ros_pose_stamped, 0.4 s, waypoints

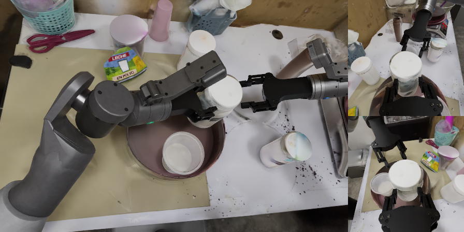R 391 -98 255, 9 88 -46, 99 -11 -1, 50. L 374 7 262, 30 -84 -45, -94 -34 -1, 49. Camera 161 197 695, 36 -23 -90, -10 -97 21
right_pose: {position: {x: 0.3908, y: -0.0982, z: 0.2546}, orientation: {x: -0.639, y: -0.568, z: -0.383, w: 0.350}}
right_gripper: {position: 0.0498}
left_pose: {position: {x: 0.3739, y: 0.0066, z: 0.2623}, orientation: {x: 0.696, y: -0.493, z: 0.429, w: 0.298}}
left_gripper: {position: 0.0489}

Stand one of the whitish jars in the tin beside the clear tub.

right_pose: {position: {x: 0.3781, y: -0.0904, z: 0.1988}, orientation: {x: -0.627, y: -0.574, z: -0.386, w: 0.359}}
right_gripper: {position: 0.0471}
left_pose: {position: {x: 0.3610, y: -0.0016, z: 0.2006}, orientation: {x: 0.691, y: -0.494, z: 0.428, w: 0.308}}
left_gripper: {position: 0.0472}
